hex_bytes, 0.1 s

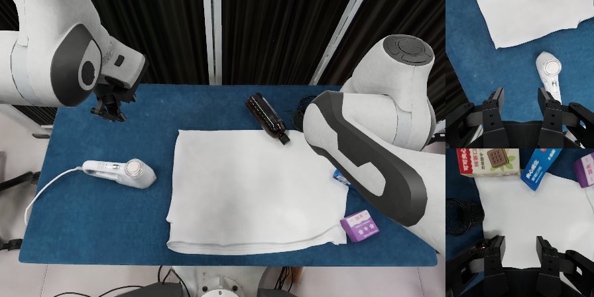R 264 645 284, 0 100 1, -2 1 -100, 42. L -225 564 330, 1 100 2, -32 2 -95, 46. Camera 857, 0 93 37, 100 0 0

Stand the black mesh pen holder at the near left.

81F71488C8048047EE8037DE79E80A7FC7FB82D757
